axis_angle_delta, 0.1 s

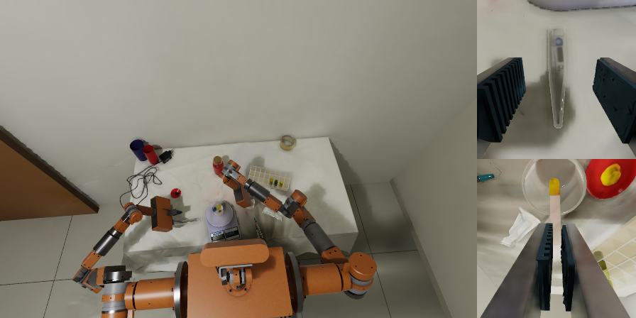R 461 -90 90, 5 -43 -90, 99 12 0, 5. L 388 283 65, 9 -57 -82, -99 -13 -1, 46. Camera -94 -11 1376, 52 -2 -85, -8 -100 -2

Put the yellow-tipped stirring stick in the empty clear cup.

right position: -0.4 0.2 0.0; rotation: -0.86 0.07 0.50 2.0; gripper: 0.1
left position: 0.0 0.0 0.0; gripper: 4.6
